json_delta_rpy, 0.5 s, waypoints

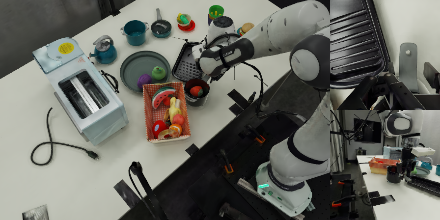R 498 -108 67, 1 2 -100, -98 -22 -1, 49. Camera 113 469 1059, 35 -29 -89, -65 -76 -1

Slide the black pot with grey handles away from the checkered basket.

{"arm": {"position": {"x": 1.8, "y": -5.3, "z": -5.5}, "rotation": {"roll": -1.3, "pitch": 0.4, "yaw": -0.1}, "grip": 0.56}}
